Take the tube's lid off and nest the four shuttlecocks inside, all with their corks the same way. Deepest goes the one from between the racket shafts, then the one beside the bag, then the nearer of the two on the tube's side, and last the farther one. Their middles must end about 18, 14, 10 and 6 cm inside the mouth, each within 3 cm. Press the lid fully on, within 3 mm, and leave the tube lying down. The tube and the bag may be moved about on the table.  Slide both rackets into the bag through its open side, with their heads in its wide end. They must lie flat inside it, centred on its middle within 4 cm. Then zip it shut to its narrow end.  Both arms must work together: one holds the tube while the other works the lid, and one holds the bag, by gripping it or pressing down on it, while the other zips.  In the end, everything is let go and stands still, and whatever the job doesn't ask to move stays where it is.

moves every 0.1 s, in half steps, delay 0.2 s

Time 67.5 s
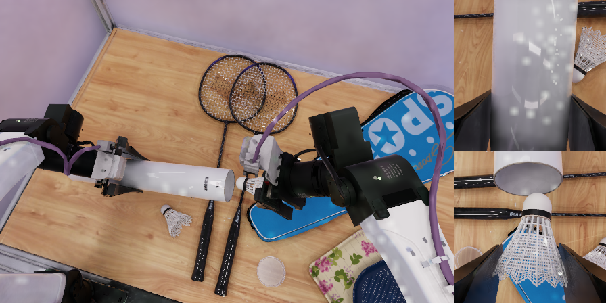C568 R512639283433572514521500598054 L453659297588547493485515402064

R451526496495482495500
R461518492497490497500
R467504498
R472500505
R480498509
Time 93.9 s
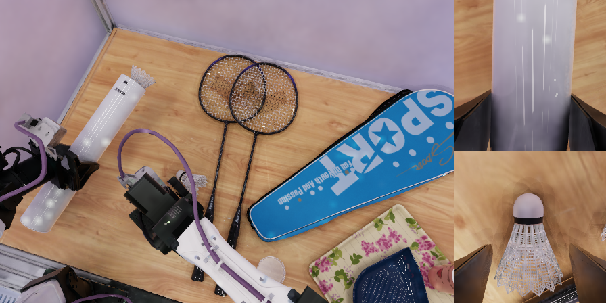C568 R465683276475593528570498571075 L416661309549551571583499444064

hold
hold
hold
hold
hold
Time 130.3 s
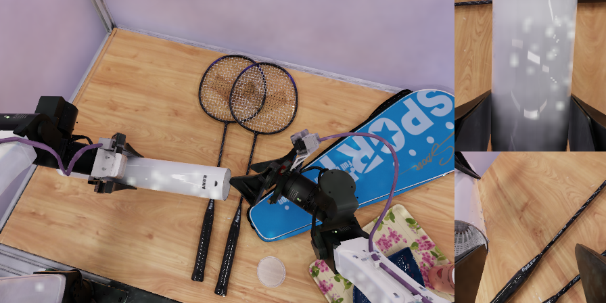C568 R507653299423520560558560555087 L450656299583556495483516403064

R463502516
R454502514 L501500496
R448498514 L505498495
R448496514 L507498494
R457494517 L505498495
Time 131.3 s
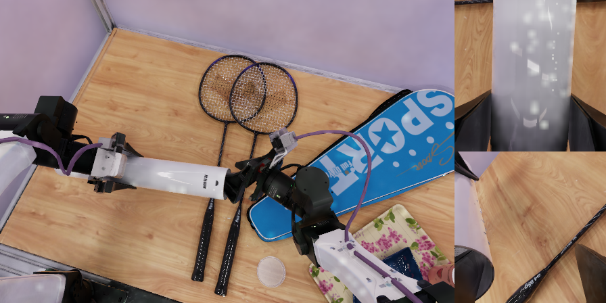C568 R496656301422521559558559556087 L450656299583556496484516403064

R485488504
R493484498
R509480494
R522474488
R539470484
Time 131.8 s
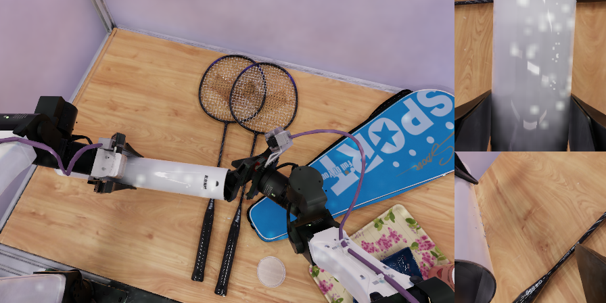C568 R495656302423521560559559556087 L450656299583556495483516403064

R547466483
R548466485 L497500503
R529472486 L497500503
R518478481501492502500 L497500503
R514482482501492502500 L497500503
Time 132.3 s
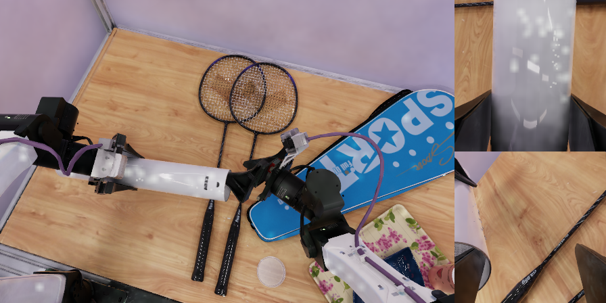C568 R503653301425520563560559554087 L451656298583555495483516403064

R518484481501494502500 L497500503
R519482485502494501500 L497500503
R517480485504494501500 L497500503
R515478486504494501500 L497500503
R514480484504494501500 L497500503
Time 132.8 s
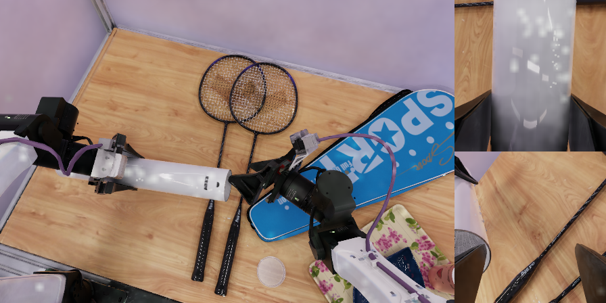C568 R507652300424520562560560553087 L451656298583555495483516403064

R511482485502494501500
R505484488502494501500
R501486489502494501500
R499488490502494501500
R499486490502494501500
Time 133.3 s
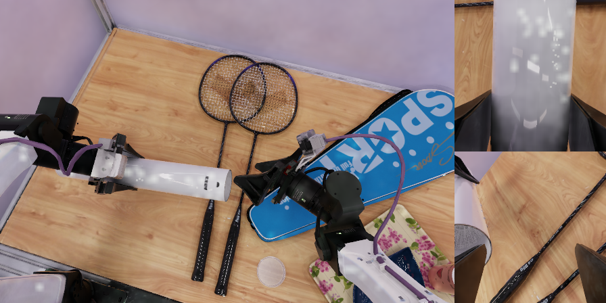C568 R509652299424520562559560554087 L451656298583555495483516403064

R499486490502494501500
R500488492
R498490494
R499498496
hold
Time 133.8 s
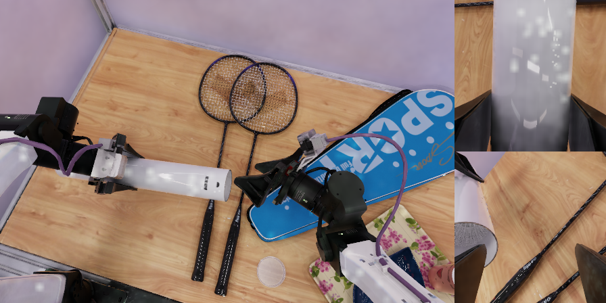C568 R509649298422518560557560556087 L451657298583556495483516403064

hold
hold
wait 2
R524494498499498471500
R550486493496494443500
R563478481494488421500
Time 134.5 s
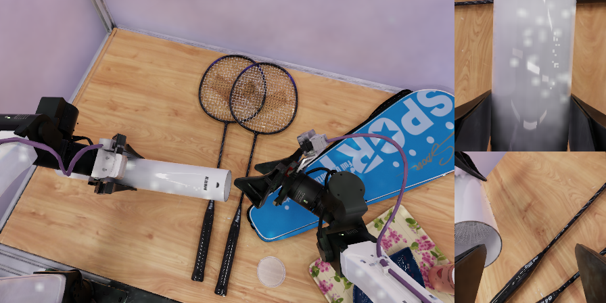C568 R509651297422520559558559556087 L450657298583556495483516403064

R563474473495480408500
R549520435482474401500 L501498502
R539568405469472397500 L500496500501500504490
R530588376462468394500 L498494501
R520578363463462396500 L498494501502500506490
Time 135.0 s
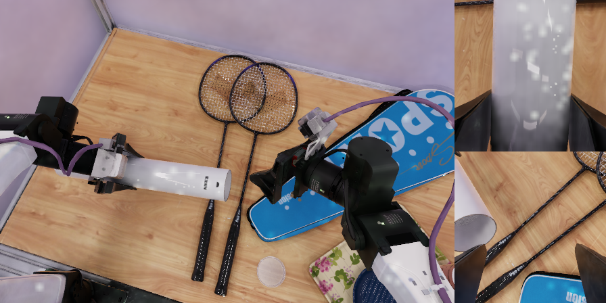C568 R518642296435553555574525563087 L450656298583556495483516403064

R521556368465458399500 L498492499500498506490
R527542375468456403500 L499492496500498506490
R531538380465454406500 L498490494498498507490
R533548382461452407500 L500492494498498507490
R537558387453450409500 L499492496498498507490
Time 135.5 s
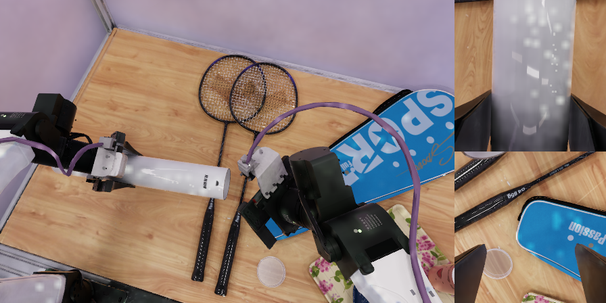C568 R517650273463588529560499580087 L450655299581559496483518403064

R538556393450450412500 L500494494498500509490
R539562405462464433500 L498492494498500509490
R535568412476478455500 L498492494498500509490
R536580422487492472500 L498494494497498505490
R527586437495498483500 L500496494
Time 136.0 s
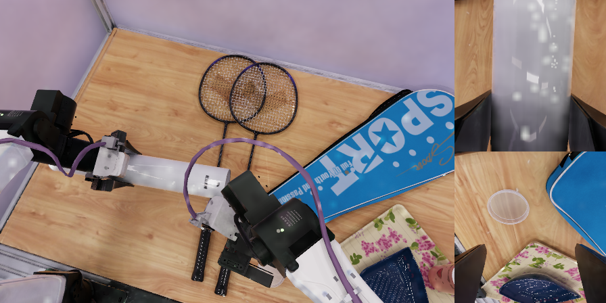C568 R520662254498600501535499594087 L449654300578562497481518403064

R509554471504500493500 L500498494
R495526495508502498500 L502500493
R488504509508502500500 L502500493
R493498506506504498500 L502498493
R498498501503504497500 L501500496
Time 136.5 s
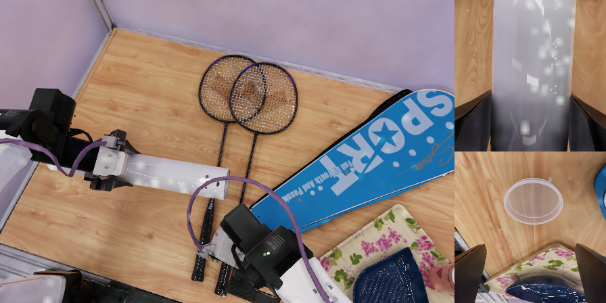C568 R523673246503600498532501595087 L449653299577563497482517403064

R501498498503504495500 L501500496
R501498496 L499502496
R501498496 L499502498
R501498498
hold
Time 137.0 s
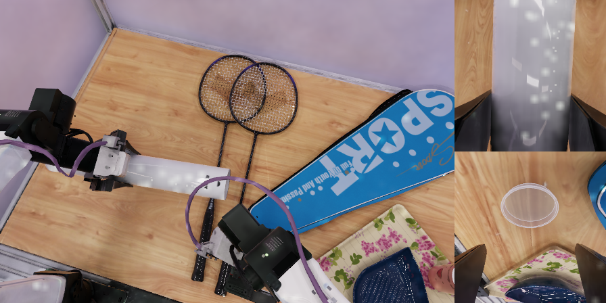C568 R523673246505600499533499594087 L449653299577563497482517403064

hold
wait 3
R498518499
R496538501
R496538499
R496548501
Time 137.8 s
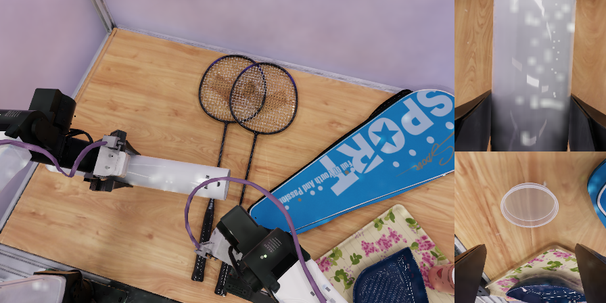C568 R523673246505600500533498594087 L449653299577563497482516403064

R492552502
R492554502
R494554502
R494550502
R496546501
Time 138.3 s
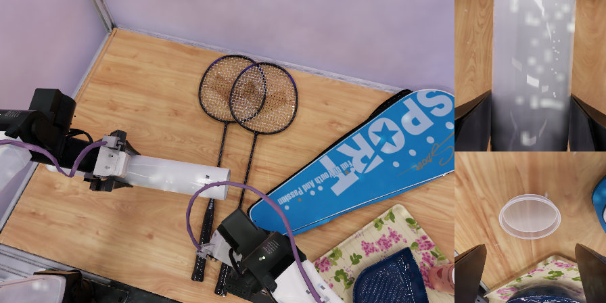C568 R523679246505600500533498594087 L449653299577563497482516403064

R498544499
R498544499
R498544499
R499542498
R499536496
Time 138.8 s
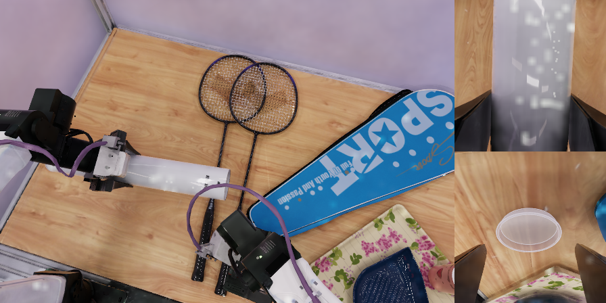C568 R522683246504600501533498594087 L449653299577563497482516403064

R499530496
R499526496
R501526496
R502526493495498497500
R502522493
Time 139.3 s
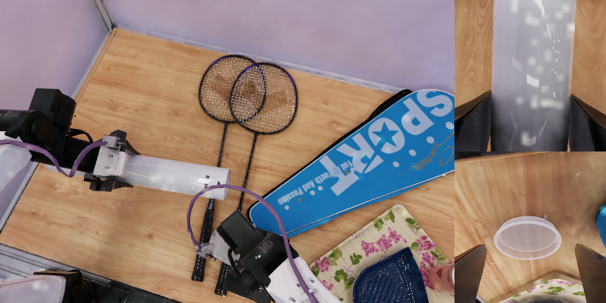C568 R522685247504600501533498594087 L449653299577563497482516403064

R501512496
R498502501
hold
hold
hold
